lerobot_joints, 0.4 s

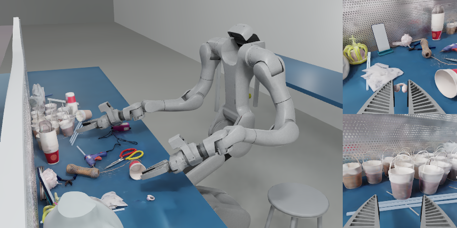R joints -79 -8 2 -90 18 -23 -32, 443 -448 55, 81 -49 -33, -52 -85 0, 88. L joints 101 22 -12 -122 -5 37 -33, 329 245 88, 83 -37 -43, -45 -88 -12, 28. Base. Camera 774 1458 818, -39 -85 -34, -91 42 0
{"right_j1.pos": -78.9, "right_j2.pos": -8.1, "right_j3.pos": 1.9, "right_j4.pos": -90.4, "right_j5.pos": 18.1, "right_j6.pos": -22.6, "right_j7.pos": -32.1, "right_grip.pos": 74, "left_j1.pos": 100.7, "left_j2.pos": 22.3, "left_j3.pos": -12.5, "left_j4.pos": -121.6, "left_j5.pos": -5.4, "left_j6.pos": 36.6, "left_j7.pos": -33.4, "left_grip.pos": 23, "forward.pos": 0.0, "left.pos": 0.0, "turn_left.pos": 0.0}

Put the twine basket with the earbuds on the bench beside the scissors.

{"right_j1.pos": -78.5, "right_j2.pos": -7.5, "right_j3.pos": 1.9, "right_j4.pos": -89.5, "right_j5.pos": 18.0, "right_j6.pos": -22.5, "right_j7.pos": -33.0, "right_grip.pos": 75, "left_j1.pos": 100.7, "left_j2.pos": 22.3, "left_j3.pos": -12.5, "left_j4.pos": -121.6, "left_j5.pos": -5.4, "left_j6.pos": 36.6, "left_j7.pos": -33.4, "left_grip.pos": 21, "forward.pos": 0.0, "left.pos": 0.0, "turn_left.pos": 0.0}
